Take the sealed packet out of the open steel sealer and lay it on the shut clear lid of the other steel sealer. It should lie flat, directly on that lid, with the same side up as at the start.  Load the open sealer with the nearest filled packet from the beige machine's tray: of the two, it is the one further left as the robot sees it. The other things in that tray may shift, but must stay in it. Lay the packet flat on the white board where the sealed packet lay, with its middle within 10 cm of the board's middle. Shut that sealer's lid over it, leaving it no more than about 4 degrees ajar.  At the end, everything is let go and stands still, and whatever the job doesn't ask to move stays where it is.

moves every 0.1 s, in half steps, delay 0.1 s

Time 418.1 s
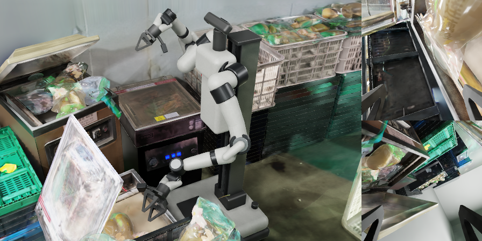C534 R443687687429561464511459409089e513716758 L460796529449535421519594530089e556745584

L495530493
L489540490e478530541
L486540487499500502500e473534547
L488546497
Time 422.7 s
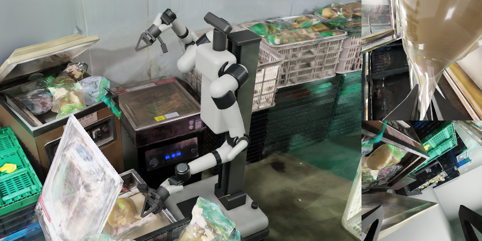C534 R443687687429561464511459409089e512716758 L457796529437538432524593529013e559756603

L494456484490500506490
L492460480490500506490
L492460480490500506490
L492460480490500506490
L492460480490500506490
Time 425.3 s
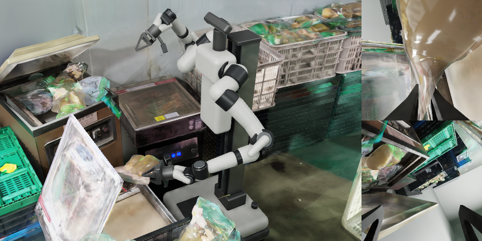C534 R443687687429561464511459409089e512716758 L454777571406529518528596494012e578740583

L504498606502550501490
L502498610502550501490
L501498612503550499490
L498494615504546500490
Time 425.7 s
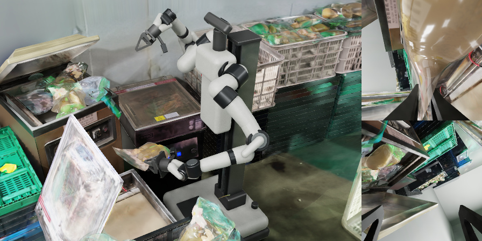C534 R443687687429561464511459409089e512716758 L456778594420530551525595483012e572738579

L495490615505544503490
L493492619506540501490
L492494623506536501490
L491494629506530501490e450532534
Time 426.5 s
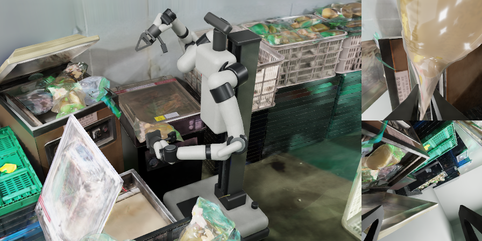C534 R443687687429561464511459409089e512716758 L454778642454530584513595473012e553745586

L486496640505516498490
L482492638504514500490
L480492637505512498490
L479494634505510498490
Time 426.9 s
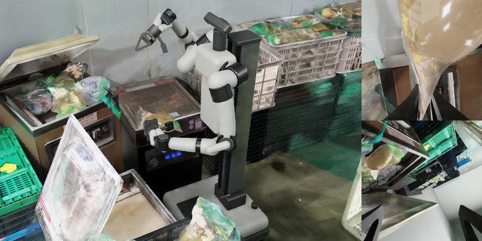C534 R443687687429561464511459409089e512716758 L451778671465531589511595471012e542751598

L478494634505508498490
L476494633504504497490
L476494633
L474494632
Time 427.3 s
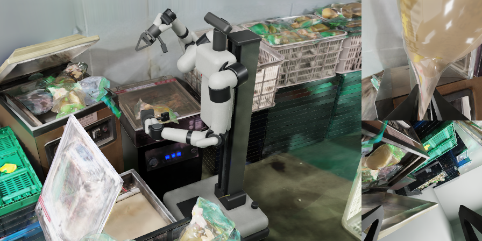C534 R443687687429561464511459409089e512716758 L446780692468532589509595469012e534752609

L474496632505500498490
L474490627505500498490
L474486623507498499490
L477494602507498499490
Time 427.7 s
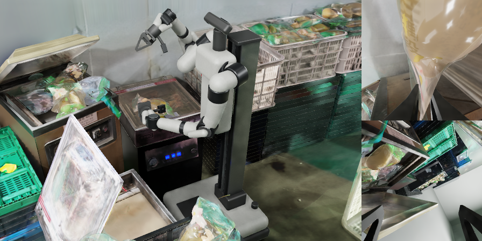C534 R443687687429561464511459409089e512716758 L441783714468535588510594467012e524751624

L484502583507500499490
L490512557507500499490
L495512542507500499490
L499504530507500499490
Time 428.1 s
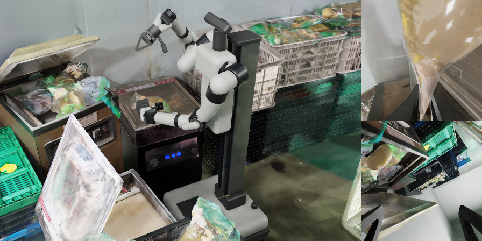C534 R443687687429561464511459409089e512716758 L438789726467533588510594468012e516746633

L498500523e473480509
L501500516e483486503
L501494512
L504496511
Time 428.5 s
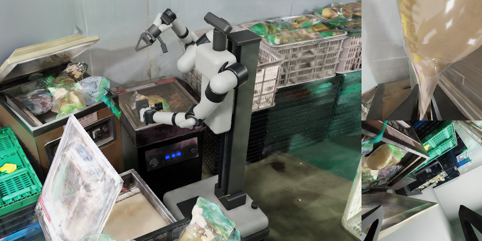C534 R443687687429561464511459409089e512716758 L437789728467532589510595470012e513744634

L504496511
L504496511
L504496511
L505496509
L505498507
L502496505
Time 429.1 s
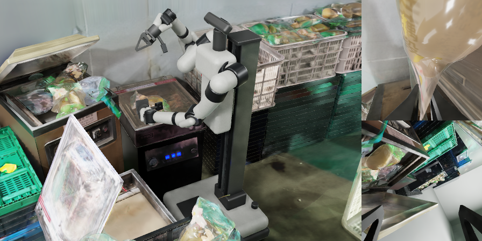C534 R443687687429561464511459409089e512716758 L437789728467532589510595470012e513744634

L501496503
L501498503
L501496503
hold
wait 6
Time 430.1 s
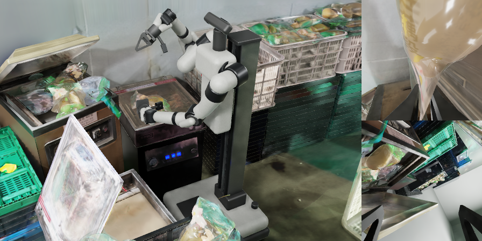C534 R443687687429561464511459409089e512716758 L437789729467532589511595470012e513744635

hold
L500502500
L500506500
L500514500
Re487512494 L500522500
Re486512493 L499528497
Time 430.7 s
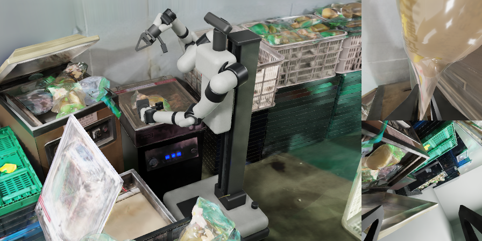C534 R443687687429561464511459409089e512716758 L438789730468531590510595471012e511742635

L500534496e465468508
L500528496496500498514e469470505
L502528492492502498511
L507528490492502498528
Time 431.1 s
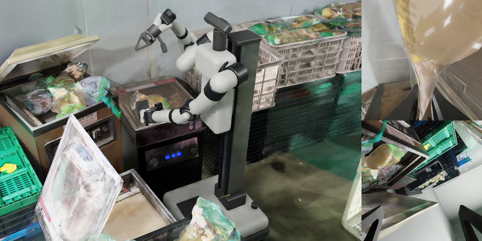C534 R442687687429561464511459409089e511717757 L436791731467528590511596474018e507738637

L510528489495502497520
R500502500500500500460 L514522476496502500521
R500500500500500500460 L517518461494502499511
R500500500500500500460 L524518436492502498506
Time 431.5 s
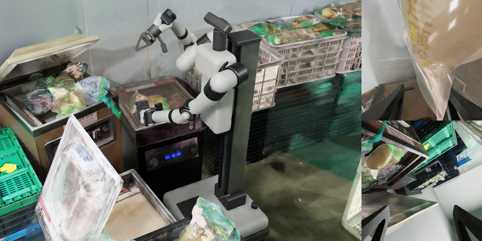C534 R443687687429561464511459410065e511717757 L437791730467528590510596474049e508739635

R500500500500500500460 L528524418492500498500
R500500500500500500461 L534522407490500497500
R500500500500500500477 L535522404488498497500
L533510394488496497500
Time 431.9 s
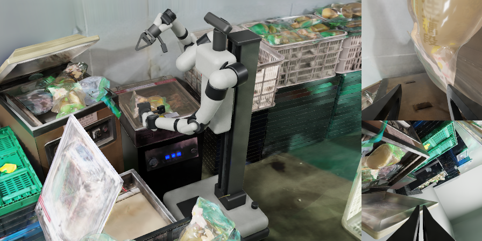C534 R443687687429561464511459409002e511718757 L441787718466526590510596476052e517746622

L535510386487494496500
L535504377485494495500
L530500373485492495500
L522500380487490496500e561488419
